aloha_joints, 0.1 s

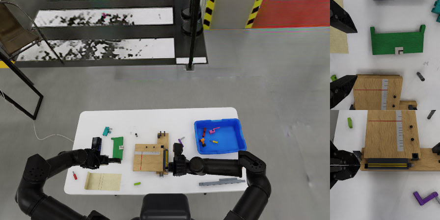R joints -79 -43 106 -118 -147 3 -55, 332 -21 88, 9 25 -96, -2 -97 -26, 0. L joints 54 120 16 -101 134 27 0, 381 317 87, 15 -34 -93, 2 -94 35, 93. Camera 55 -30 1339, 49 2 -87, 1 -100 -2
[0.937, 2.097, 0.278, -1.759, 2.337, 0.475, 0.002, 0.89, -1.378, -0.748, 1.852, -2.059, -2.562, 0.050, -0.968, 0.00]

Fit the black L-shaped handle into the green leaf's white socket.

[0.968, 2.158, 0.316, -1.787, 2.402, 0.342, 0.202, 0.89, -1.378, -0.748, 1.852, -2.059, -2.562, 0.050, -0.968, 0.00]
